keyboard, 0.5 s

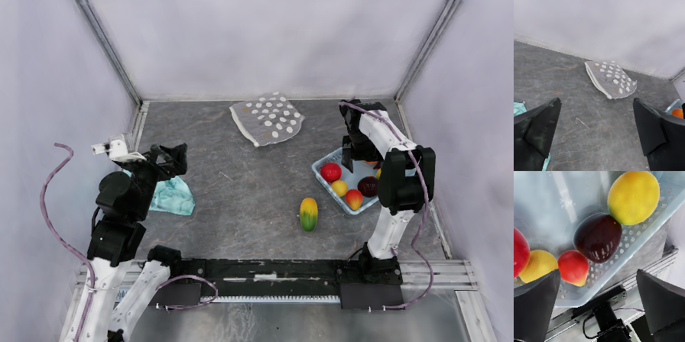R 349 823 484, 42 91 1, 88 -41 -23, 88. L -242 580 399, 10 2 99, 92 -38 -9, 89. Camera 950, -2 87 50, 100 3 0

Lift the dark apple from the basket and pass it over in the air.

R> d22 f49 s20 i6 q9 j4
